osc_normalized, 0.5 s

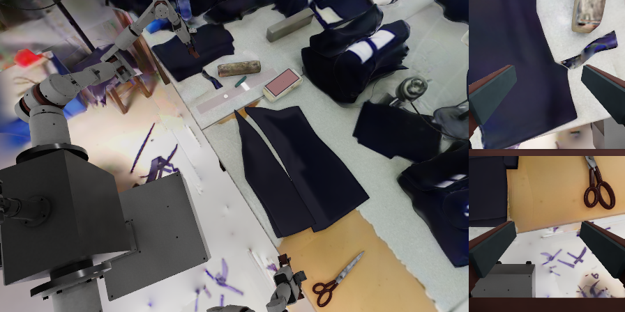R 614 -398 127, 38 0 -93, 0 -100 0, 78. L 596 666 112, 30 -3 -95, -12 -99 0, 78. Base. Camera 457 -220 1093, 11 30 -95, 93 -36 0

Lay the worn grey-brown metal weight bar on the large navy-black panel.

[0.000, 0.000, 0.000, 0.000, 0.000, 0.000, -1.00, 0.000, 0.000, 0.000, 0.000, 0.000, 0.000, -1.00, 0.144, -0.049, -0.033]
